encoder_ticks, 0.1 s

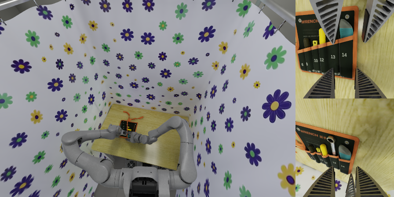R joints 33 -8 -139 -117 -96 2 32, 408 214 55, 35 66 -67, -93 12 -36, 54. L joints -48 69 146 -138 -14 58 -36, 434 303 45, 26 11 -96, -96 15 -25, 53. Camera -62 -25 1293, 62 2 -79, 3 -100 -1
2425,1959,471,718,958,2068,2414,54,1505,2828,3710,474,1886,2705,1637,53

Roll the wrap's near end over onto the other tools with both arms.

2405,1955,489,781,987,2058,2326,55,1519,2825,3704,479,1880,2705,1645,55
